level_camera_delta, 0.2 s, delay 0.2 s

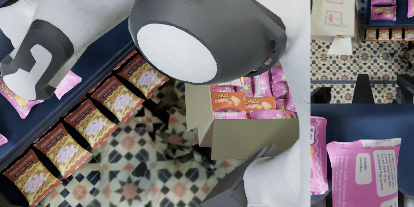R -259 696 369, -1 100 -3, 70 3 72, 61. L -332 449 -73, 0 100 -1, 69 1 73, 78. Camera 1316, 0 93 38, 100 0 0

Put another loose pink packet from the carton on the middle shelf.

R459541541503498498499
